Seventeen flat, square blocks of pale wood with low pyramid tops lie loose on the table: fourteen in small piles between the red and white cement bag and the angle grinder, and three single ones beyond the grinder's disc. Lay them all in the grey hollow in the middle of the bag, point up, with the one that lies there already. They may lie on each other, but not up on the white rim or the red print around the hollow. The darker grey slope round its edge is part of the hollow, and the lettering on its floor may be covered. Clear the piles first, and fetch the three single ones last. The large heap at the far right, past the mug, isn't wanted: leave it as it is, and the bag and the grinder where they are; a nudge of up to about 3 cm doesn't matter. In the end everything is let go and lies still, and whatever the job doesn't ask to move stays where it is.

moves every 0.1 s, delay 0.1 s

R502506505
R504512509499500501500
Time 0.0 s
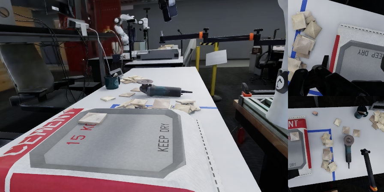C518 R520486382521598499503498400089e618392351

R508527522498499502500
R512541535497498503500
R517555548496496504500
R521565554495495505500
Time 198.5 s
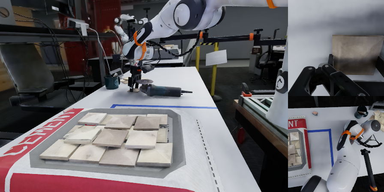C518 R475574516483598506461499408074e551474417

R465450452
R467449439501499500490
R471449429
R478453421501498500490
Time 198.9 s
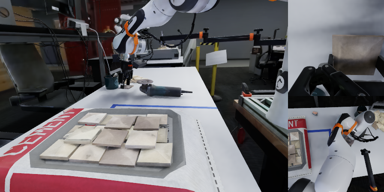C518 R462564501483598506464499407074e545459411

R484456417501498500490
R490460414501498500490
R494463413501498500490
R498466411502498501490
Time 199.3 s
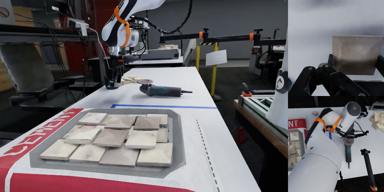C518 R453554477483598505468499405074e542440400

R500469411502498501490
R503472410502497502490
R504474410502497502490
R506476411502497502490
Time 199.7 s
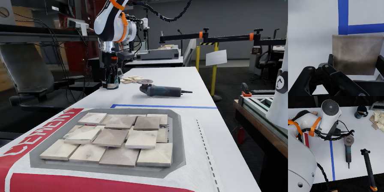C518 R450549449484599504473499404074e543425387

R507478412502498502490
R507480413502498503490
R507482414502498503490
R508486414502498503490
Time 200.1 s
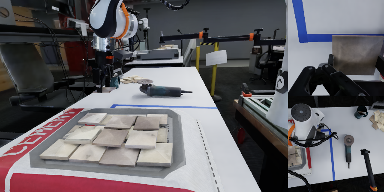C518 R451546421484599503478499402074e547415375

R509488415502498503490
R509491416502498503490
R509494416502498504490
R509498421501499504490
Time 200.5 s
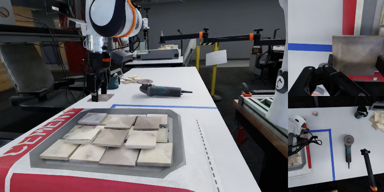C518 R454547393485599503483500401074e550409365

R508502426501499504490
R506505441501500504490
R503508454501501504490
R499508473501502504490
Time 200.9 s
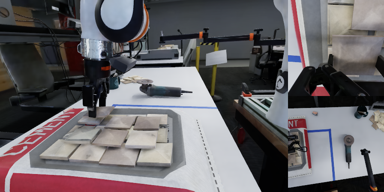C518 R459551369485599502487500401074e551407357

R494508487501502504490
R490504499501502504490
R487501505501503504490
R487499506501503504490
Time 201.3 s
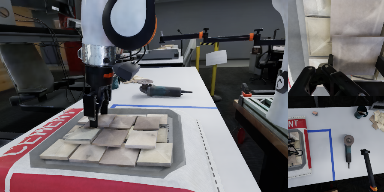C518 R462554362485599502487500401074e551407354

R487499506501502504490
R487499505501502504490
R487499505501502504490
R489499505501502503490
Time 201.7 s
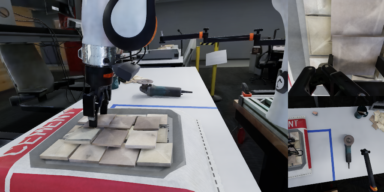C518 R461554362483599503486500401074e550407355

R491499503
R493499501
R494499500
R496499499
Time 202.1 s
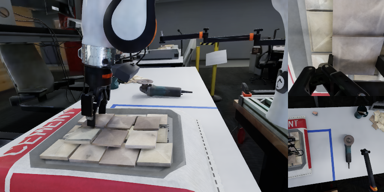C518 R459554363481598504485501401074e550408354

R498499500
hold
hold
hold
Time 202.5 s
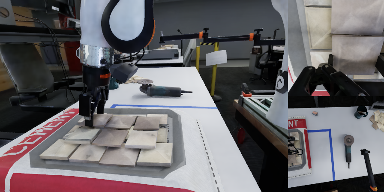C518 R458553363481598504485501401074e549408354

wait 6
R502499500500500499515
R502499500500500499515
R502493500500500499515
R502487500500500499508
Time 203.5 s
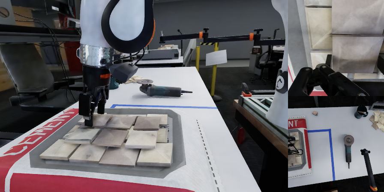C518 R458553363481598504485501401084e550408354

R505470499499500497500
R508454497499500495500
R513440496498500491500
R517433495497500488500
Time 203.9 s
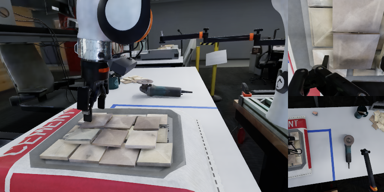C518 R459548363485599503484501401088e553406354

R518437494497500488500
R517446494497499489500
R513462494498499492500
R509475495498499495500
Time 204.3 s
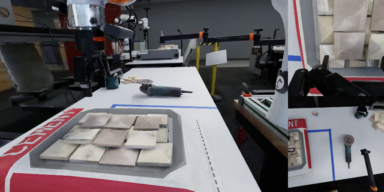C518 R463530363497600502484501401088e563399354

R506487495498499497500
R504494496
R502497496
R501497496
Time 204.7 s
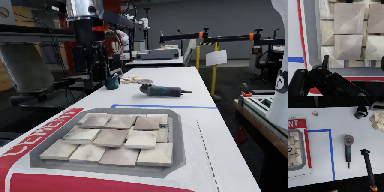C518 R464526363500600501484501401088e566398354

R501497496
R501497496
R501497496
R500497496
R500498496
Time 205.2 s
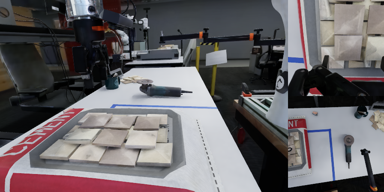C518 R465526362501600501484501401088e566398354

R500498497
R501499498
hold
hold
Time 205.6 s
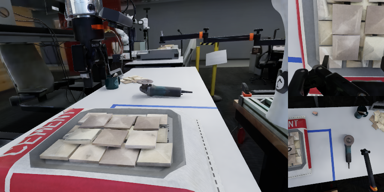C518 R464526361500600500485500401088e566398354

hold
hold
hold
hold
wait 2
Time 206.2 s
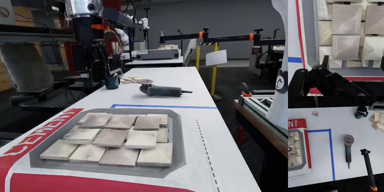C518 R464525361500600500485500401088e566398354

hold
hold
hold
hold
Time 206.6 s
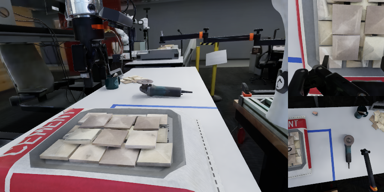C518 R465526361500600500485500401088e566398354

hold
hold
hold
hold
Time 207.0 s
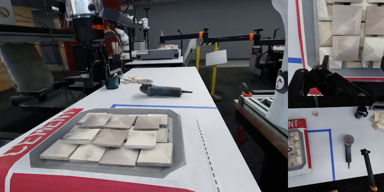C518 R465526361501600500485500401088e566398354

done
